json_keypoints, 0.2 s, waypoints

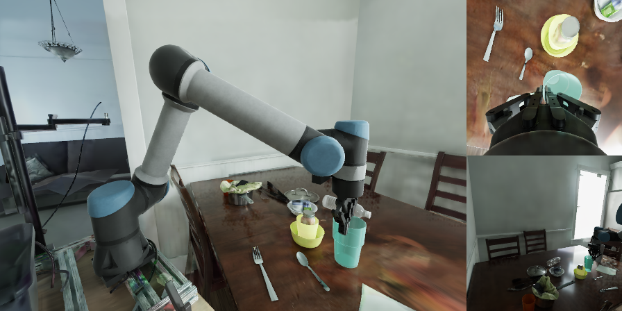R 523 413 146, 0 2 -100, 17 98 2, 4. Camera 602 -158 475, -63 74 -21, 77 64 -4
{"arm": {"points": [522.5, 410.4, 265.5, 520.5, 401.4, 145.3, 524.7, 425.3, 145.8]}}

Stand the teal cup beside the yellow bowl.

{"arm": {"points": [522.7, 410.6, 260.6, 520.6, 403.4, 140.4, 524.1, 423.1, 140.8]}}
